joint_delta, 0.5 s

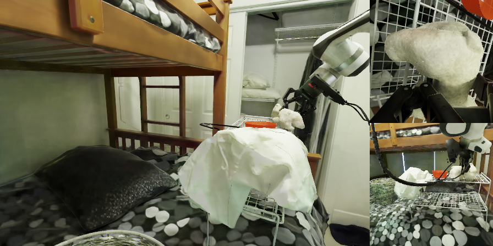R joints -3 14 -22 -95 47 112 -6, 676 -125 440, 37 49 -79, 45 64 62, 54. Camera 47 611 578, 91 -37 -21, -37 -93 1

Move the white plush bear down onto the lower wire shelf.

R495505498526495473514460
